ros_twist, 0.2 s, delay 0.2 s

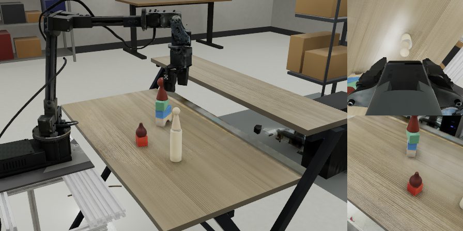R 282 -166 216, 2 -1 -100, -88 -48 -1, 50. Camera -170 -907 498, 47 79 -39, 86 -51 1

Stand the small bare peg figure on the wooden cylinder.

twist: {linear: {x: 0.000, y: 0.000, z: 0.000}, angular: {x: 0.00, y: 0.00, z: 0.00}}
gripper: {position: 0.051}
